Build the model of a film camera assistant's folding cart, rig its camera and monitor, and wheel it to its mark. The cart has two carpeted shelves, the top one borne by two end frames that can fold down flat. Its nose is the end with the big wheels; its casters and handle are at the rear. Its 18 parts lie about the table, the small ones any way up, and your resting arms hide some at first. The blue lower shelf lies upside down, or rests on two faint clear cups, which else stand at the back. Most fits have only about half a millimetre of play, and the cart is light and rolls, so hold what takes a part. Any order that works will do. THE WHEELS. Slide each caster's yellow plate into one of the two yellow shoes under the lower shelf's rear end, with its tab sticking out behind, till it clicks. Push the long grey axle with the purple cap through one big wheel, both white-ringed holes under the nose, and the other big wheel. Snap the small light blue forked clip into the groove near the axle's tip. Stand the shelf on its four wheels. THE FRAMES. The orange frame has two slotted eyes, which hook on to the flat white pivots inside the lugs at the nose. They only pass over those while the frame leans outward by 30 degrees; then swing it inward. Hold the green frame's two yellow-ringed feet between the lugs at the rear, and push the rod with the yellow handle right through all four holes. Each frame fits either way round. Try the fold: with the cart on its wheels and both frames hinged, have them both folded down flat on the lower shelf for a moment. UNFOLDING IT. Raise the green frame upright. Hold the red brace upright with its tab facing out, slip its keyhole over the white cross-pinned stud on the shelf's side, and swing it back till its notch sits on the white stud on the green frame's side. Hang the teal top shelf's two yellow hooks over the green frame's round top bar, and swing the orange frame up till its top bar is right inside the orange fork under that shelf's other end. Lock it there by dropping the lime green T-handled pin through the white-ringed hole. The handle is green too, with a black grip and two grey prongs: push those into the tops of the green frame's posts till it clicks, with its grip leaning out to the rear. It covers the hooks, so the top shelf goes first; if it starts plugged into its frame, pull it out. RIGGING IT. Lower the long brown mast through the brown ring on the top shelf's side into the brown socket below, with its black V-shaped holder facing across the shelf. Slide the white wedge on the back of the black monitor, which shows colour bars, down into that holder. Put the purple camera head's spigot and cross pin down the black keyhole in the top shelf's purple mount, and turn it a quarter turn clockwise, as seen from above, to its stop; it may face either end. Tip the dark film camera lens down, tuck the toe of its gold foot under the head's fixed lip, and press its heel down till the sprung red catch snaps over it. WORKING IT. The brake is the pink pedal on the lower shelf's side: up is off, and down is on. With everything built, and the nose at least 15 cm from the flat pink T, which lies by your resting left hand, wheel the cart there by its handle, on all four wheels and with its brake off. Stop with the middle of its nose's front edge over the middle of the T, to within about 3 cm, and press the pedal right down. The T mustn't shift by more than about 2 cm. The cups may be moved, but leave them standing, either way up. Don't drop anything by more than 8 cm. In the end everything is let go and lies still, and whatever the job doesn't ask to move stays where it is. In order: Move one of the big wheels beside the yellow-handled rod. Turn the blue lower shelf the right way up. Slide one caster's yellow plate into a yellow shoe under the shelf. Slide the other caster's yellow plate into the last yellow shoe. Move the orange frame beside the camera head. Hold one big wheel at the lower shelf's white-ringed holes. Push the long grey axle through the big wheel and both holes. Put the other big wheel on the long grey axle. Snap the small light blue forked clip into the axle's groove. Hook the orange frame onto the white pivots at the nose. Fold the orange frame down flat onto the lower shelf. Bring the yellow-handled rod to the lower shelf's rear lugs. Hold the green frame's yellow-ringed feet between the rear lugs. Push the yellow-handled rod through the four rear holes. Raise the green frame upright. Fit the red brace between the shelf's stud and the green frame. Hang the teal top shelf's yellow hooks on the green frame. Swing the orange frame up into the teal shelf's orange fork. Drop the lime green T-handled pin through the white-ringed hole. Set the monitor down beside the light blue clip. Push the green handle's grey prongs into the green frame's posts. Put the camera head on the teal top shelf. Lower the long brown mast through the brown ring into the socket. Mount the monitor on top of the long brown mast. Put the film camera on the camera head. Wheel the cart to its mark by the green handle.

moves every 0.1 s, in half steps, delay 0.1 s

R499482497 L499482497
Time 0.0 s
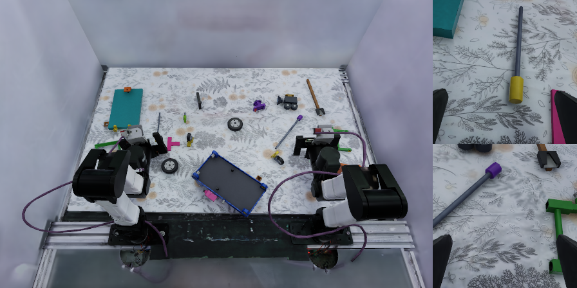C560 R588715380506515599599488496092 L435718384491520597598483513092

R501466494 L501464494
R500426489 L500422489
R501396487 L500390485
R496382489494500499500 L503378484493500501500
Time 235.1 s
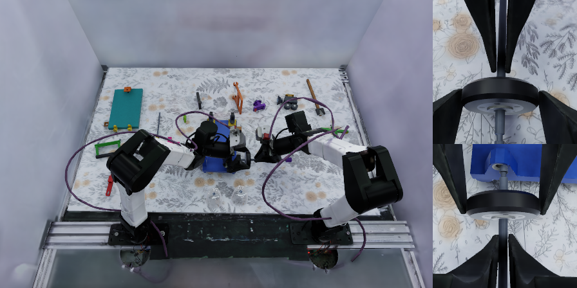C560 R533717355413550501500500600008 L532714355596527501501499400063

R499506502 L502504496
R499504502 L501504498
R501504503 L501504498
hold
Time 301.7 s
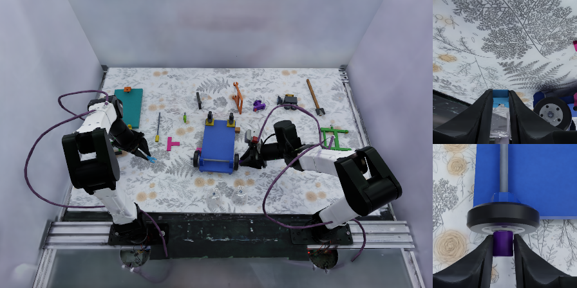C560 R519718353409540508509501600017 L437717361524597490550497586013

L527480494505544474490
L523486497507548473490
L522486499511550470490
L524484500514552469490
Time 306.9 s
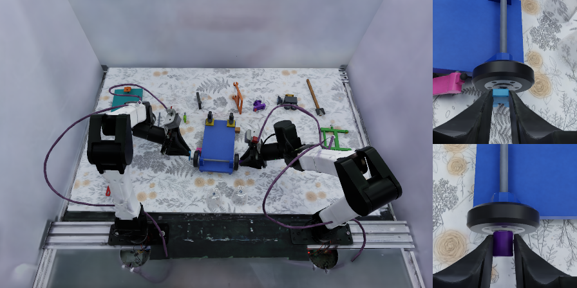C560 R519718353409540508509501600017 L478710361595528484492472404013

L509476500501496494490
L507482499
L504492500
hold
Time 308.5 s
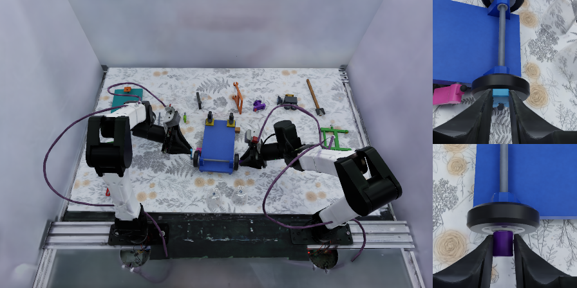C560 R519718353409540508509501600017 L479706361596525486492473404013

L503522497498498490490
L503514499500498491490
L502510501
L500504500
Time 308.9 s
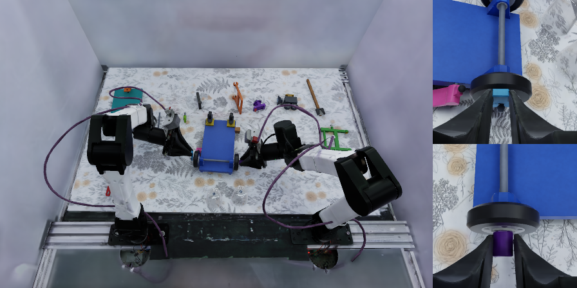C560 R519718353409540508509501600017 L480708360597522486492473404013

L501504498
hold
L501504498
hold
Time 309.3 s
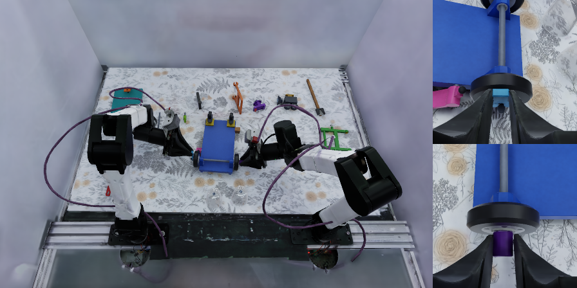C560 R519718353409540508509501600017 L480708360597521486492474404013

hold
hold
hold
hold
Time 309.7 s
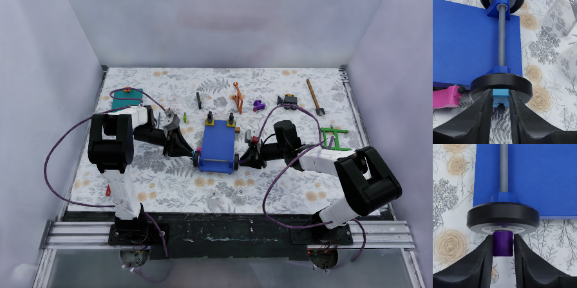C560 R519718353409540508509501600017 L480709360597520486492473404013

hold
L504500500
L511500500
L513500501
L510498502
L507494503
L508494501
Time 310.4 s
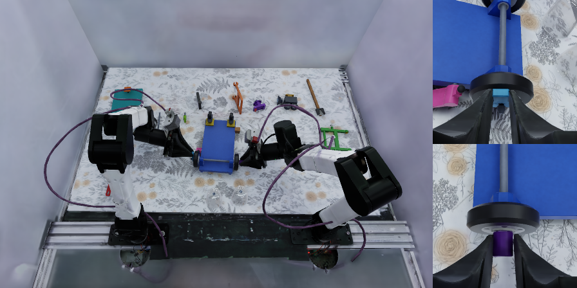C560 R519718353409540508509501600017 L480710360597520487493471405013

L508494501
L508494501
L508494501
L507494503
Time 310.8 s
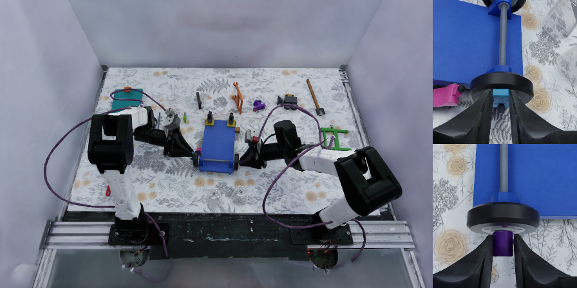C560 R519718353409540508509501600017 L481710360597521487493471405013

L506494502
L506494502
L504494502
L504494502
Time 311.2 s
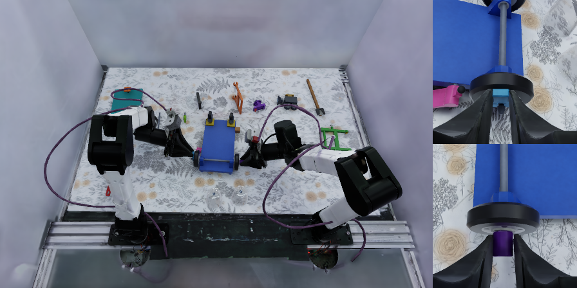C560 R520718354409540508509502600017 L481710360597522486492472404013

L504494502
L504494502
L504494502
L504494502
L504494502
L504494502
L504494502
L502500501498500499490
L501506498
L499508497497502501490
L495510496
L493512497
L489514495
L487518494494502504490
L485520494491502505490
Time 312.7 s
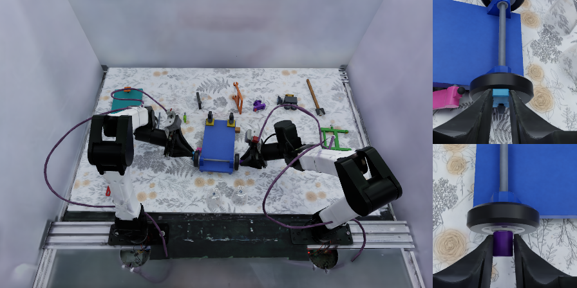C560 R520718354409540508509502600017 L481710360597522486491475404013

L483524493489502506490
L482530490488502508490
L481534488488502508490
L482540486487502510490
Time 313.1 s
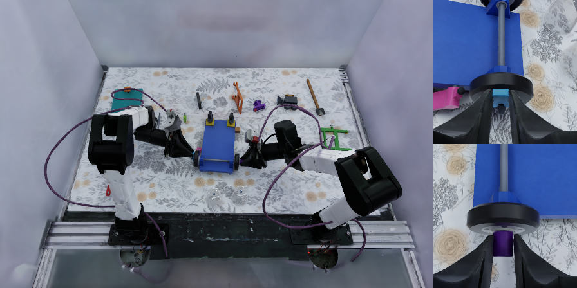C560 R520718354409540508509502600017 L481710360597522485491475404013

L481544483486504512490
L480548480486504512490
L479548482486504512490
L479544482488504512490
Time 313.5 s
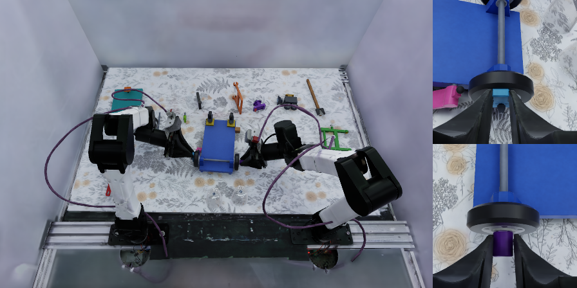C560 R520718354409540508509502600017 L481711360597521485491474404013

L481540483488504512490
L481540483488504512490
L481540483488504512490
L481540483488504512490
L481538483491504511490
L481538483490504513490
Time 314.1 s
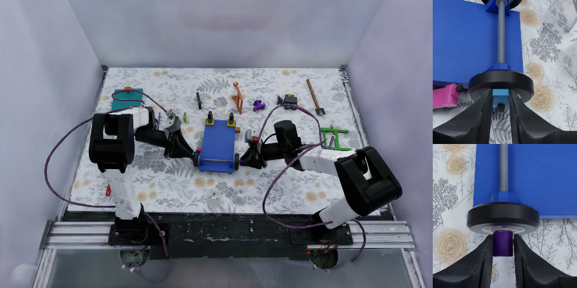C560 R520718354409540508509502600017 L481711360597521485491474404013

L481538483490504513490
L481538483490504513490
L481538483490504513490
L481538483490504513490
L481538483490506513490
L500500500500500500490
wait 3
L496506498
L495510496498502504490
L494514493498502506490
L491518492495502507490
L490524489494504508490
L488528488493504510490
L487532486493504510490
L483536484493506512490
L482540481492506514490
L480544480491506516490
L479548478490508518490
L478552475488508519490
L478552475488508519490
L477550477488508517490
L477550477488508517490
L477550477490508518490
L478550475490510518490
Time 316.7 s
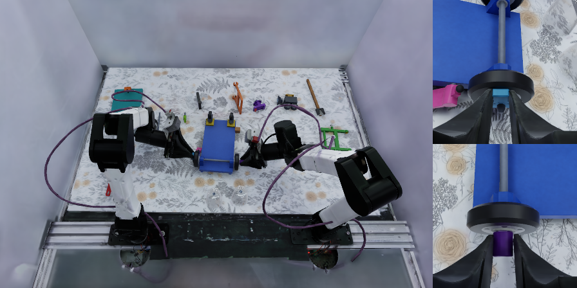C560 R520718354409540508509502600017 L481711360597520486492473404013

L478550475492510518490
L478550475492510518490
L478550475491510520490
L478550475491510520490
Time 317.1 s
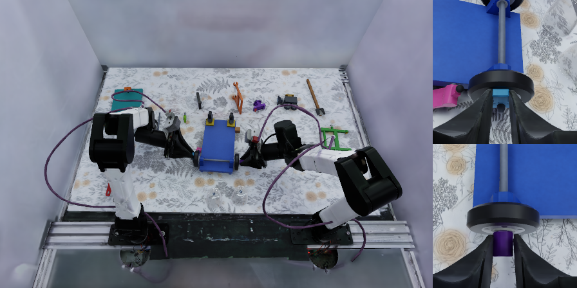C560 R520718354409540508509501600017 L481711360597519486491473404013

L478550475491510520490
L478550475491510520490
L478550475491510520490
L478550475491510520490
L500500500500500500490
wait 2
L498504499
L496498500
L494490504
L491484505499498502490
L491478507
L491478507
L491480507
L491480507
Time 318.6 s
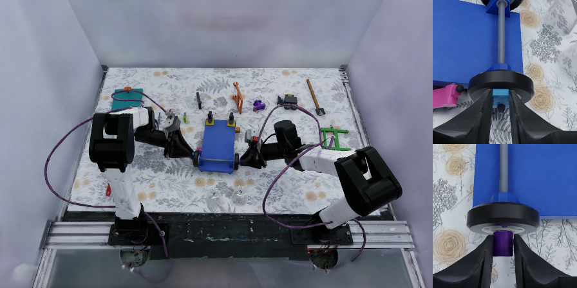C560 R519718354409540508509501600017 L481711360597520486491473404013

L491482505
L491482505
L491482505
L491482505
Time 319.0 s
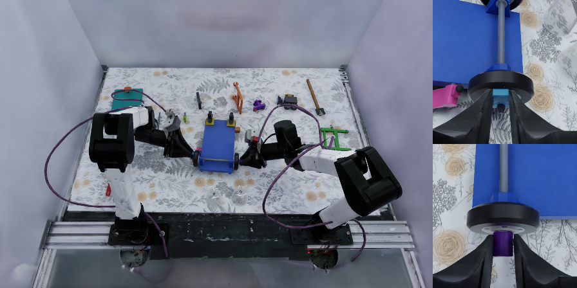C560 R519717354408539508509500600017 L481710360597520485491473404013

R503504499 L494484504
R503504497 L497488501
R503506497 L497490501
R503506497 L497492501
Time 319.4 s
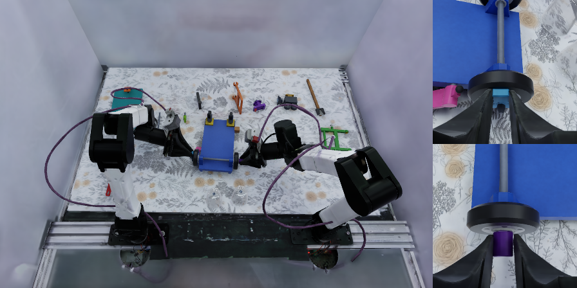C560 R519717354408538508509499600017 L480709360597521485491473404013

R503508497 L499492502
R505508498 L499494502
R505508498 L499496502
R505508498
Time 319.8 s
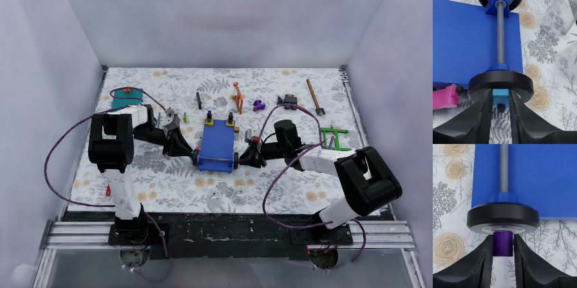C560 R519717354408538508508499600017 L480709360597521485491473404013

R505508498
R503508497
R505508498 L501498503
R505508498 L502496501
R503508497 L501496503
R503508497 L502496501
R503506497
R503506499
